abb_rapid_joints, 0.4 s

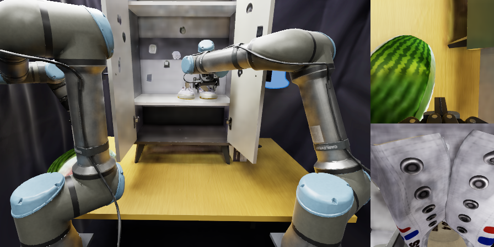R joints -56 -113 -73 -51 64 -154, 778 -135 369, 62 -8 -78, 2 100 -9, 87. L joints -51 -89 -106 -86 66 40, 482 432 235, 13 -45 -88, 0 -89 46, 0. Camera -457 -2 532, 96 -1 -28, -1 -100 1
T_ROB_R: MoveAbsJ [-56.1,-113.5,-73.0,-51.2,64.4,-154.3], vmax, fine, tool0;
T_ROB_R: g_MoveTo 87.3;
T_ROB_L: MoveAbsJ [-51.3,-89.5,-106.3,-86.3,65.6,39.7], vmax, fine, tool0;
T_ROB_L: g_MoveTo 0.2;

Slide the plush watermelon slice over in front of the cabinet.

T_ROB_R: MoveAbsJ [-54.7,-109.6,-71.9,-56.8,63.6,-152.8], vmax, fine, tool0;
T_ROB_R: g_MoveTo 83.6;
T_ROB_L: MoveAbsJ [-55.0,-96.7,-103.7,-80.0,64.8,35.6], vmax, fine, tool0;
T_ROB_L: g_MoveTo 0.0;
